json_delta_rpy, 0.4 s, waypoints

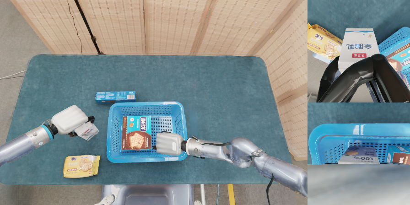R 344 -87 101, 0 -11 -99, -7 99 -11, 62, tips -22 88 125, -34 138 136, -34 78 85, -46 79 69, -62 78 62. L 386 262 168, -25 -24 -94, 71 -70 -1, 61, tips 23 88 124, 39 138 134, 37 79 83, 48 81 66, 63 82 57. Camera 230 -16 856, 38 -1 -93, 3 -100 2

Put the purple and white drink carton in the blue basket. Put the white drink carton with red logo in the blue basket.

{"right": {"position": {"x": -1.1, "y": -1.3, "z": -24.7}, "rotation": {"roll": -0.1, "pitch": 0.1, "yaw": 0.0}, "grip": 0.47, "thumb": {"thumb_x": -0.1, "thumb_y": -0.2, "thumb_z": 0.2}, "index": {"index_x": 0.0, "index_y": -0.1, "index_z": 0.0}}, "left": {"position": {"x": 3.9, "y": -42.7, "z": 48.0}, "rotation": {"roll": -0.1, "pitch": -0.4, "yaw": -7.6}, "grip": 0.51, "thumb": {"thumb_x": 0.1, "thumb_y": -0.3, "thumb_z": 0.3}, "middle": {"middle_x": 0.0, "middle_y": 0.0, "middle_z": -0.1}}}
